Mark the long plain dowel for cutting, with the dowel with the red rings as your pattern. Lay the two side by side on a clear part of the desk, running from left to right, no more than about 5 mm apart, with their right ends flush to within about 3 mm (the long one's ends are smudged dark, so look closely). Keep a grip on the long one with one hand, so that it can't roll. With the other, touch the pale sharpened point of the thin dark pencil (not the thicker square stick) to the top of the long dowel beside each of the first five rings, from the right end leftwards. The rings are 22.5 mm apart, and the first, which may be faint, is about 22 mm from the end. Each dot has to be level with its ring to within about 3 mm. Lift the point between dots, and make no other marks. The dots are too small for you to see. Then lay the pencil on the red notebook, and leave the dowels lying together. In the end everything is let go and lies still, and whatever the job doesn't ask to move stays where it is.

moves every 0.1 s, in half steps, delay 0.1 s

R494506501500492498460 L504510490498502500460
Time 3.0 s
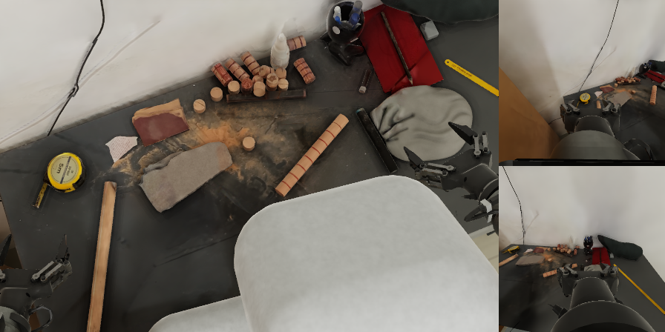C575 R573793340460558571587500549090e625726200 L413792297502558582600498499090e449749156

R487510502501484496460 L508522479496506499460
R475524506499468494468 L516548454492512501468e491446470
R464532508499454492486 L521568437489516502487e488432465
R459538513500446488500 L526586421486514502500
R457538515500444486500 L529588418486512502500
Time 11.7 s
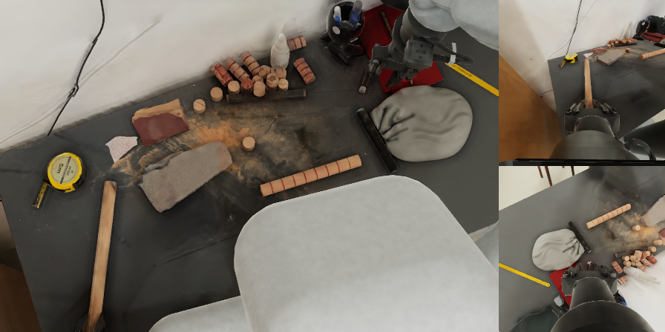C575 R563827377489599496401489508031e614691326 L427842269504570572600500494023e449736149

R550496574518450489500
R547494569516452489500
R534496551512466492500e473478516
R522496534507480495500e466470518
R515494517503488494500
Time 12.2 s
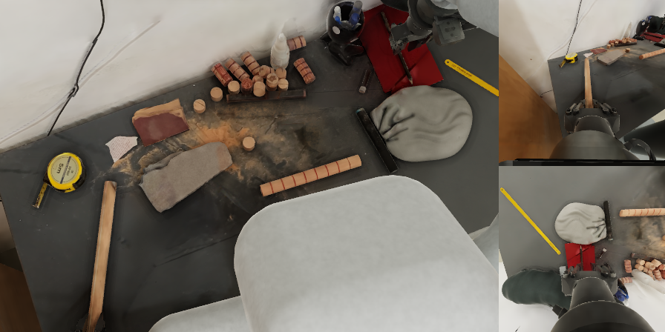C575 R574827393497600506405499468031e611690328 L427842269504570572600500494023e449736149

R506494511
R500498502
R500498502
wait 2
R500506500 L500484498
R502516500498500500500 L500468498
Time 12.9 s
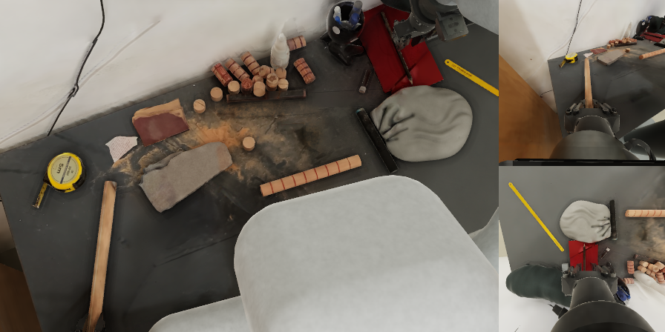C575 R575826395498600507406500466031e608689330 L428842268504570571600500494023e449735149

R504538501494502499500e452504528 L524446514507510505490
R504552503492504497500e434510539 L548434529514518511490
R510554504493500493500 L588448544523530518490
R504550501495500495500 L615468553528538523490
R504540499 L630480555531540522490
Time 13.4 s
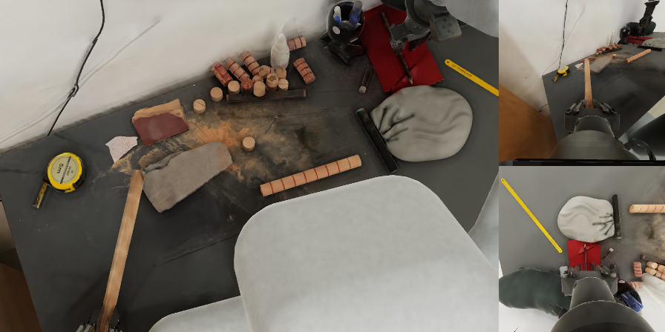C575 R576835396499600503405500468031e599691336 L439832273509563577597512479023e449731147

R498530498e458506519 L628480557532542524490
R496518499e456494517 L628484557530542524490
R502510498 L628482557530542524490
R502510498500498500470 L622484558527542521490
R500510498500500500470 L616488555521540518490
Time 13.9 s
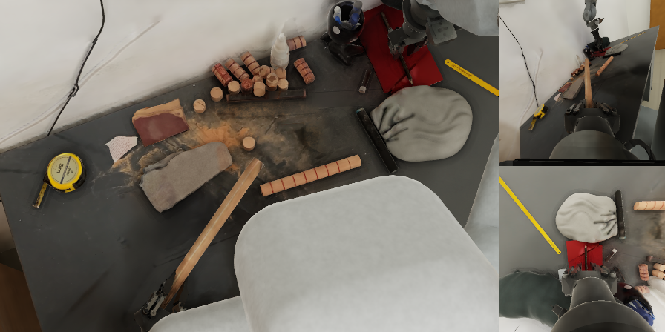C575 R577840396500600502405501468020e592693339 L474828288529545584575544450023e447743153

R494508497500500502480e472494509 L586494556501538508490
R491506492498500502493e466490510 L562502553480538499490
R491504492498498500493 L535498565470536495490
R491506492498498502493 L529498566465534494490
R491506492 L525500565463534493490
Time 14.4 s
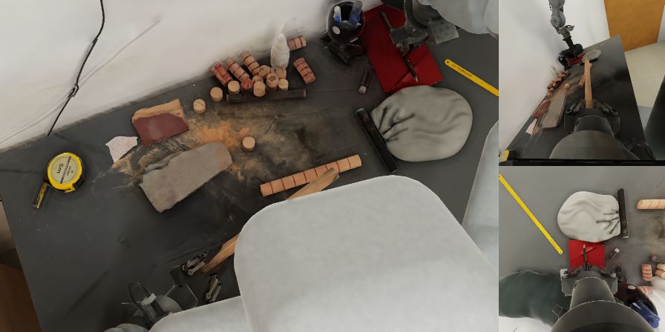C575 R577840397500600502405501468007e588691340 L489832298552558563555533424023e439761168

R491506492e475494506 L523502565461536493490
R494488491e473478503 L518512560464532496490
R494472491 L514516559470526497490
R492450478504496503493 L509524542482516497490
R488436465509494508493 L502526537492508497490
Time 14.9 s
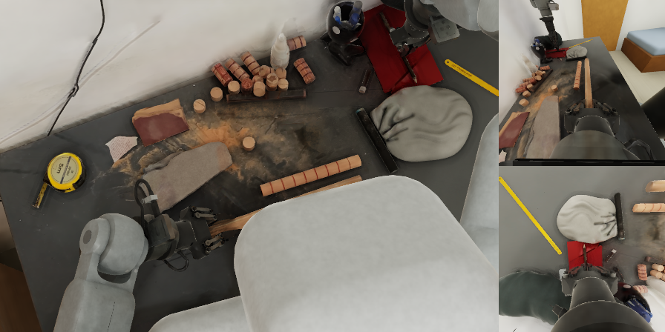C575 R576837395499600502406500467007e587687339 L494836310567570526533503406023e428781203

R479450425514488515493e561418454 L501524518
R471468399519484522493e586432440 L502514514
R462480371521484522493 L503504507
R455480374522486522493 L503498505e489496504
R434472381527492517493e598488430 L503494505e487496504
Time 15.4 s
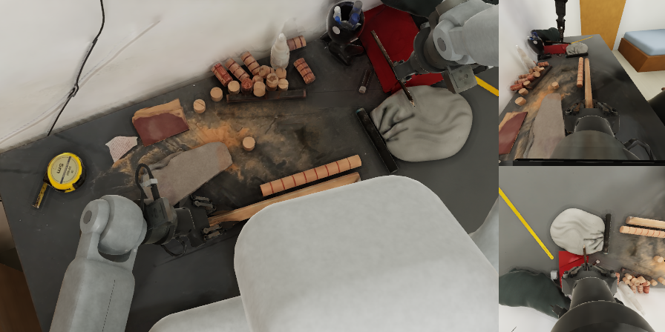C575 R569828377485597519411495454007e602672328 L493841314568570522531499405023e428783211

R425466393535498510493e586506440 L500496502
R403458396539502511493 L504496503
R403456396537502509493 L504494503
R410476397530500505493 L502496502
R419494405526498504493e485602550 L502496500
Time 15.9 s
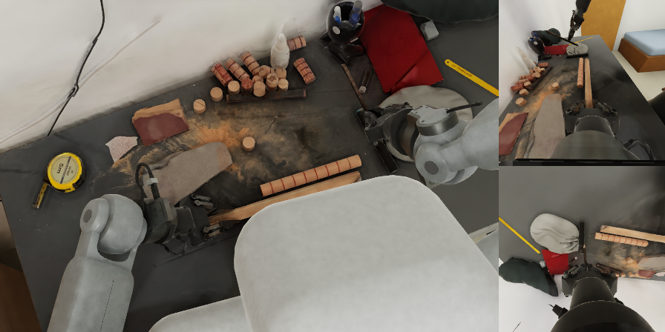C575 R551818357479582553412507454007e614675321 L493841314568570522531499405023e427783211

R443518429512498502493e498602534
R467532447499502504493
R485518479
R495508491e506518499
Re509508494
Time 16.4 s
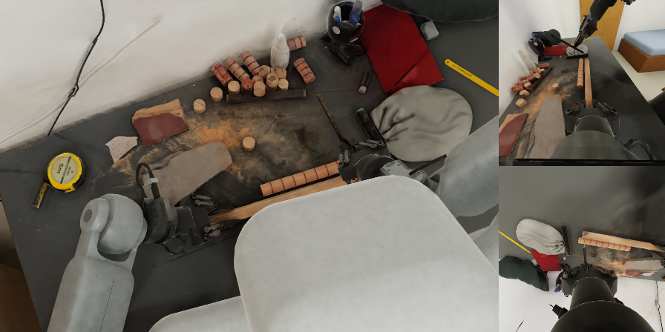C575 R541820345477577560412510454007e612691328 L494840314568570522531500405023e427783211

hold
hold
hold
R500506500 L502502502
R500510500 L505502505
R500518498e522530488 L509504508
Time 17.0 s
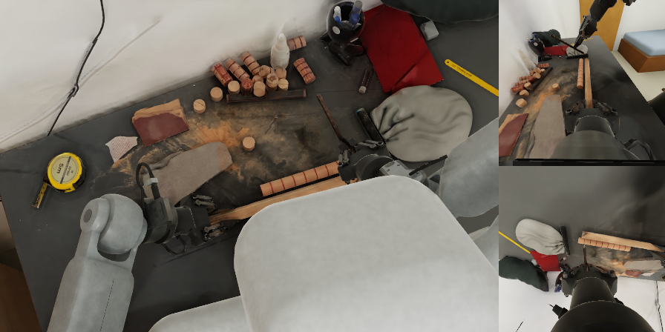C575 R541820345477577560412509454007e613693328 L494840314568569522531500405023e427783211

R500522498e527538484 L510506510
R506524499 L506508509500498502490
R504524499 L505510507
R500520498 L504508503
R500516498e516526489 L502508502
